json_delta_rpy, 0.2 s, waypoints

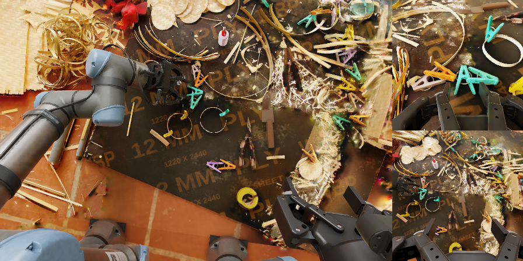R 374 -287 422, 48 -1 -88, -1 -100 1, 88. L 581 -19 24, 0 -70 -71, -100 0 0, 50. Camera 438 -109 763, 0 6 -100, 11 -99 -6

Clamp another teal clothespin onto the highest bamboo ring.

{"left": {"position": {"x": 0.0, "y": 0.0, "z": -7.4}, "rotation": {"roll": 0.0, "pitch": 0.3, "yaw": 0.0}, "grip": 0.12}}
